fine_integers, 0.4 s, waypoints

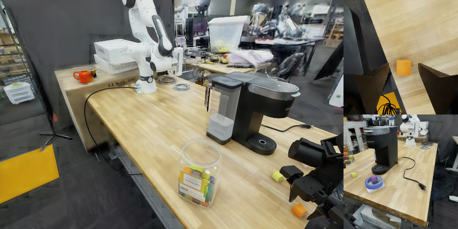R 190 174 27, 3 25 -97, 99 -15 -1, 54. Camera 94 657 541, 78 -38 -50, -45 -89 -2
19028,17412,2746,-22403,-19275,-2800,5413

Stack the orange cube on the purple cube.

19022,17385,1800,-22375,-19306,-2787,1430
